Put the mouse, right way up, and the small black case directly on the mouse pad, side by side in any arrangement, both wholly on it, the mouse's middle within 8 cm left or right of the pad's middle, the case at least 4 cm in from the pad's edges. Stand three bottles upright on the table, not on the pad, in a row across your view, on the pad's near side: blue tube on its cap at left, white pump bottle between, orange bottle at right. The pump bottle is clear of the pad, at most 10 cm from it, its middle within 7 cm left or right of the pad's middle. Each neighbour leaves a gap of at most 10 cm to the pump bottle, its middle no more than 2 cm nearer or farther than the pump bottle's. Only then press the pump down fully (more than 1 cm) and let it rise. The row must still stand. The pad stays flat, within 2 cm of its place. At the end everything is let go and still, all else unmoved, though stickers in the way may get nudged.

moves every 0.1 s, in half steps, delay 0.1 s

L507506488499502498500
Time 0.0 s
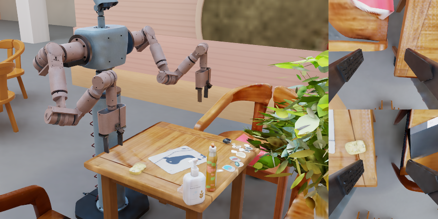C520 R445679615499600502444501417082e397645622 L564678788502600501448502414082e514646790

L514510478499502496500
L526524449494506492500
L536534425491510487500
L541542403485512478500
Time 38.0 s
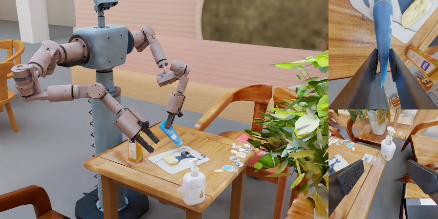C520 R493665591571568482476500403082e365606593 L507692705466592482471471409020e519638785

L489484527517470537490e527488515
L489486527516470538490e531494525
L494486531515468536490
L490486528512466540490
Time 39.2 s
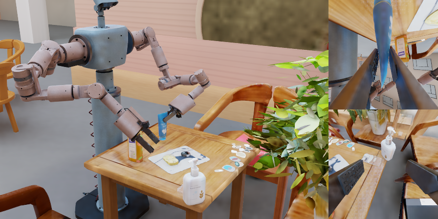C520 R493665591571568482476500403082e365606593 L500688720424550459546497411020e519653807

L498530501
L499518498
L500510500
hold
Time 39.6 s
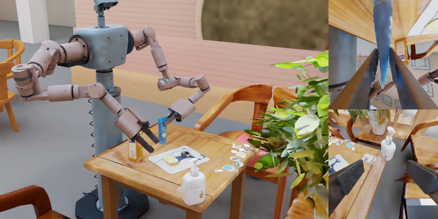C520 R493665591571568482476500403082e365606593 L500693720424549458547497412020e518654808

L500502500500500500531
L500502500500500500531
L500500500500500500516
hold
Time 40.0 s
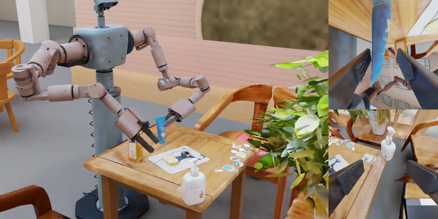C520 R493665591571568482476500403082e365606593 L500693720424549458547497412050e518654808

hold
hold
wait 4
R504504495499498496500 L509494506
R511506491497496492500 L519488511
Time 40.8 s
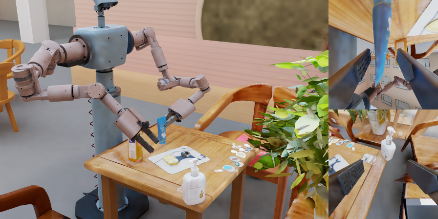C520 R493665591572568482476500403082e364606593 L500693720424549458547497412050e519654808

R520518479497494481500 L542476523
R529524471494490470500 L559464530
R538538460493488461500 L586458538506496491500
R543534481497488466500 L607454544509494484500
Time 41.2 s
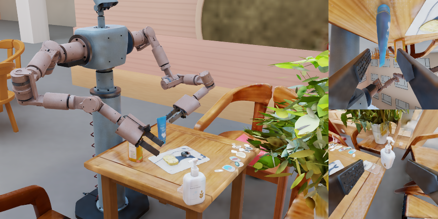C520 R500667586584552485484498401082e361611594 L509687725424550458547498412050e524650810

R527526487504496481500 L568472526505496489500
R515516476503500486500e495590535 L522490507
R532518469506500484500e509638564 L552482516508496490515
R522530485509502489500 L551482514506496491515
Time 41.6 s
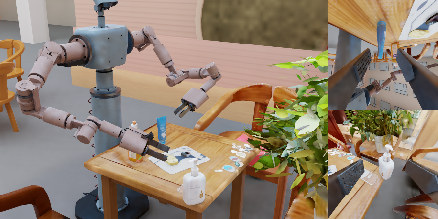C520 R506670581592538489490495401082e362624599 L522682731429557458550499413056e532644812

R535530491510500486500 L571472520507494486500e526468499
R538524492502496492500 L602466533514490478515e539448498
R530518502510502493500 L623456533515488473515
R516506502 L611460529515490476507
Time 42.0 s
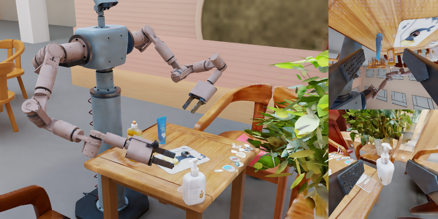C520 R513675578595531491490499400082e369641610 L540676736439569460554499416078e538636813

R506502501 L597466526514492481500
L567476520510494486500
L541482511506496491500
L518492505
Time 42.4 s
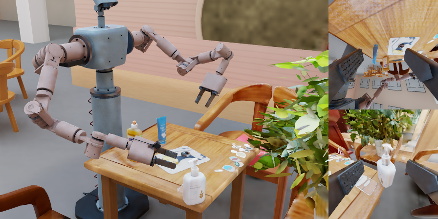C520 R514675578595530491490500400082e371643612 L557670741451579463559499419082e546624813

L506496501
hold
hold
R512506497500500500485
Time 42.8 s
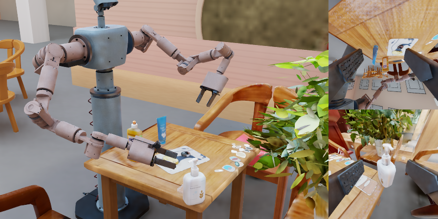C520 R514675578595530491490500400082e372643612 L558670741451580464559500419082e546622813

R526510492500500500485
R557520488501500502489
R584526485500500500493
R584520492
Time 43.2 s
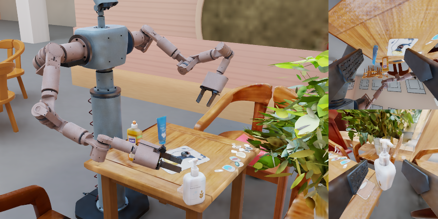C520 R522680575594532490490498400065e381644615 L558670741451580464559499419082e546622813

R572514500
R550508500
R534502501
R517500500502500499460
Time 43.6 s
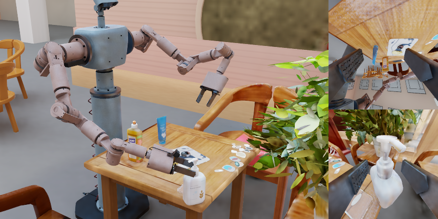C520 R534684574595531490490499400064e400642622 L558670741451580464559499419082e546622813

R506498501502500499460
R500498500500500500477
R500498500500500500484
R500500500500500500484
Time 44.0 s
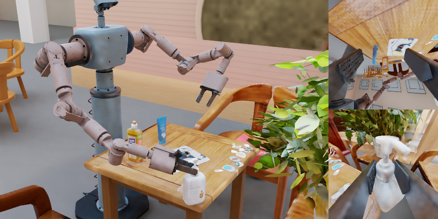C520 R536684574595531491490499400032e403641623 L558670741451580464559499419082e546622813

R500500500500500500484
R500492500
R500484500
R500474500
R501460497
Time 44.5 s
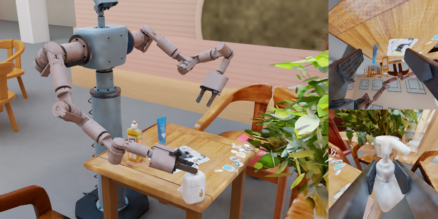C520 R536682575595531491491500400032e401641622 L558670741451580464559499419082e546622813

R499466498
R499476498
R499488498
R501494497
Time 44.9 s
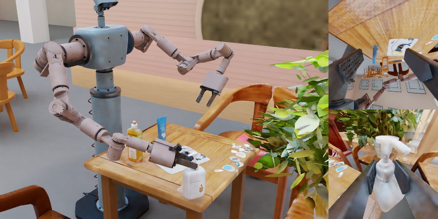C520 R535677575595531491491500400032e398640619 L558670741451580464559499419082e546622813

hold
hold
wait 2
R498498511500502500490
R496496522500504500490
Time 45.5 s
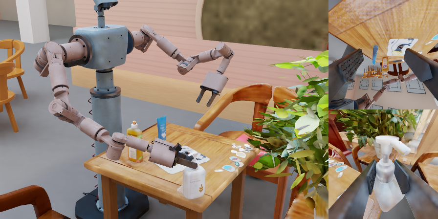C520 R536676575595531491490500400032e397640618 L558670741451580464559499419082e546622813

R489496548498504501490
R484494569498506501490
R481492587
R485494561494498502490
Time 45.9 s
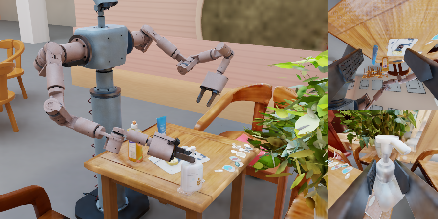C520 R533676587594532487485503401032e389639614 L558670741451580464559499419082e546622813

R488486561491492497490e487442458
R492490549498494497490e493458471
R497496521
R502494499
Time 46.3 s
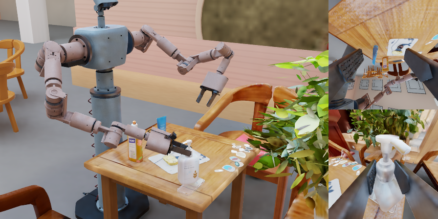C520 R531675599594531490489502401032e385629606 L558670741451580464559499419082e546622813

hold
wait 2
R496498508
R494498516498500501490
R490492536
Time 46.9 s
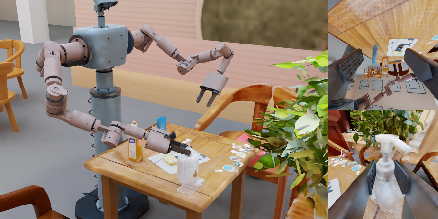C520 R530675599594531489488501401032e386625604 L558670741451580464559499419082e546622813

R487488552498496501490
R482488577
R476490593500496500490
R472488608
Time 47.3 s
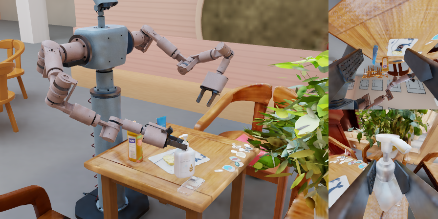C520 R526673612594532491490499400032e390614600 L558670741451580464559499419082e546622813

R468486613
R466484617
R465484620
R467486619502502499490e538530528
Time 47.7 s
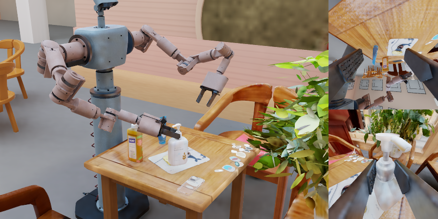C520 R519670635594532491491499400032e395612602 L558670741451580464559499419082e546622813

R468488620e544546540
R469496622503506501490
R470498624503510501490
R465504627503510501490
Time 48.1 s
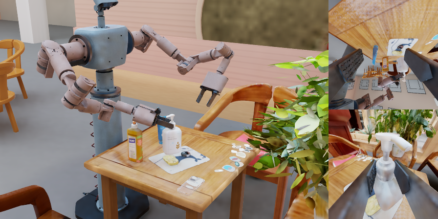C520 R513667659594531486486498401032e404621611 L558670741451580464559499419082e546622813

R461510628502510499490
R446516616502508499490e510608604
R430520607e482608599
R416534583
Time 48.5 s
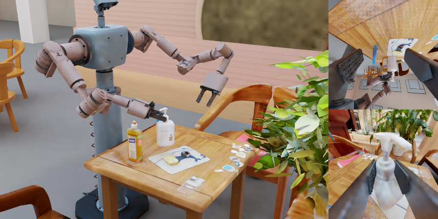C520 R503669682593530480479498402032e412639631 L558670741451580464559499419082e546622813

R412538569
R430546547
R449552532
R473548513
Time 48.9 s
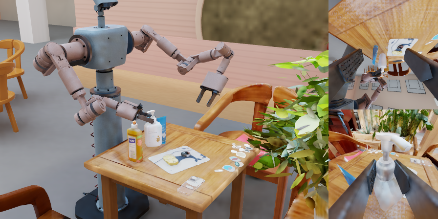C520 R487677694593531480479500402032e406652642 L558670741451580464559499419082e546622813

R488542508e472518502
R497528502e478512500
R498518501
R501508502
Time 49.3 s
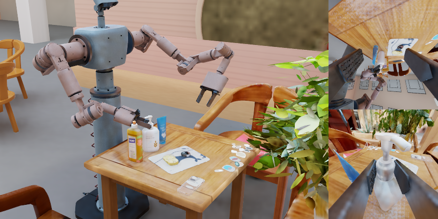C520 R485684695593530480479499402032e401656643 L558670741451580464559499419082e546622813

hold
R498502501501498502526
R498502501501498502526
R500502500500500500510
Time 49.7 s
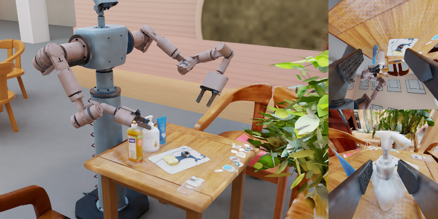C520 R485685695593531480480499402052e401656643 L558670741451580464559499419082e546622813

hold
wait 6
R488496503
R476492507
R455480508501496497500
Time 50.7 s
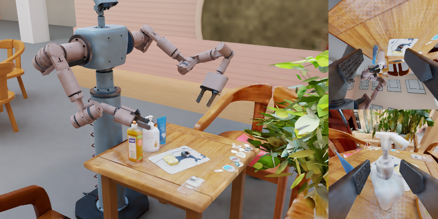C520 R484684695593530480479499402057e400656642 L558670741451580464559499419082e546622813

R440472511498490494500
R444458506497476485500
R453446502499464477500
R472442495498454475500e485420377
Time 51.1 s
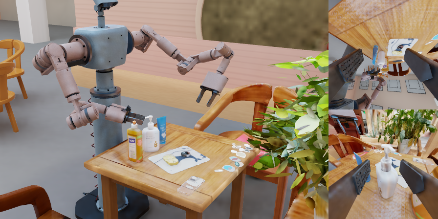C520 R472677698597522493492501400057e397653635 L558670741451580464559499419082e546622813

R484440491497448478500e492384366
R513446487496446493500
R537452487492446506500
R557460488485452520500
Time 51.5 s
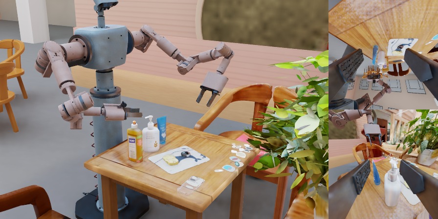C520 R471666699594514532532503405057e398626611 L558670741451580464559499419082e546622813

R567472491475458531500
R562474495473464535500e537286497
R555474496469466536500e526310521
R538474499467466534500
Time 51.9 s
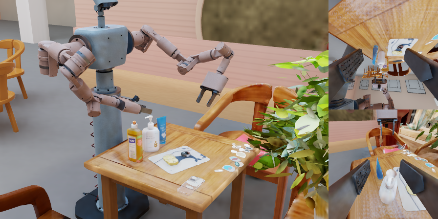C520 R482663698573543554559502419057e407583604 L558670741451580464559499419082e546622813

R526470499465466531500
R512474499464464529500
R504474502465460526500
R498478504468458521500
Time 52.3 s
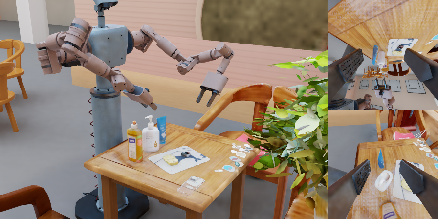C520 R485659698544572554578500437057e410561610 L558670741451580464559499419082e546622813

R494484506469456518500
R493492504470454516500
R493494504470452513500e558502557
R491496504474458508500e549504551
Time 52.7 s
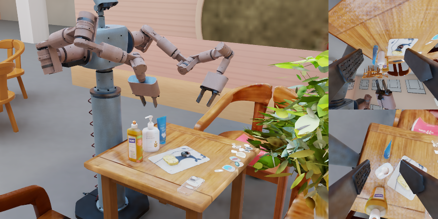C520 R484656698516588545595500468057e419557620 L558670741451580464559499419082e546622813

R493496507479462505500
R495500503485474503500
R498500504491486501500
R497500502496492501500
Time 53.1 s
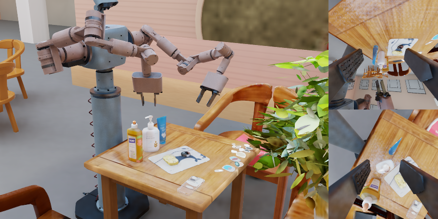C520 R482656699503594535600500491057e427557629 L558670741451580464559499419082e546622813

hold
hold
hold
R504514499500500500474
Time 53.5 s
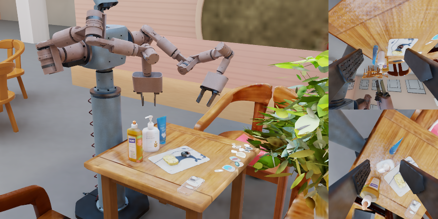C520 R482656699502594534600500493057e428557630 L558670741451580464559499419082e546622813

R509528499500500500474
R508546502500500500460
R510560501500500500467
R504556499500500500492
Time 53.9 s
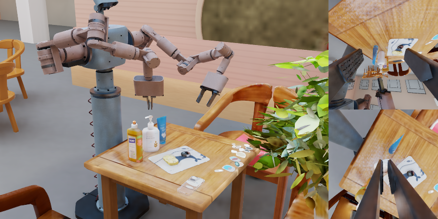C520 R484662698503594534600500493004e429561630 L558670741451580464559499419082e546622813

R500548500
R498536501e507536496
R498526501e506532494
R500520500
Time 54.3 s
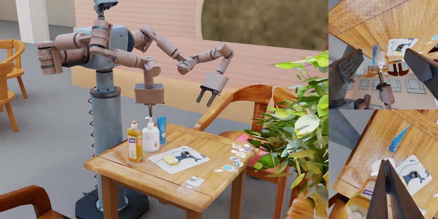C520 R484671698503594533600499494000e431567630 L558670741451580464559499419082e546622813

R500518500
R500510500
hold
hold
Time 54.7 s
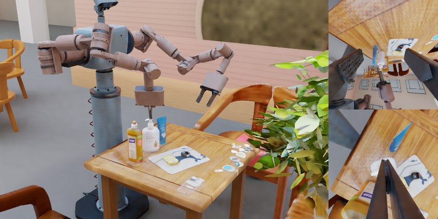C520 R484674698502594534600500493000e432570630 L558670741451580464559499419082e546622813

hold
R500490500
R500480500
R501466502
R501454502
R494442487
